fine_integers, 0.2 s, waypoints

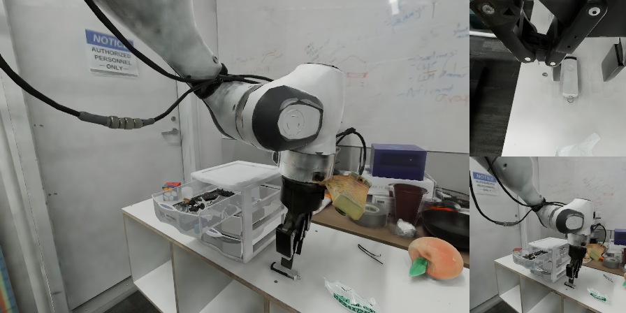R 660 -174 41, -1 11 -99, 100 8 0, 48. Camera 306 -336 318, 75 64 -19, 64 -77 -4
66047,-17431,4063,-20692,-22534,-1181,4825

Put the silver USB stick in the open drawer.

65912,-17334,4029,-20634,-22575,-1095,4848
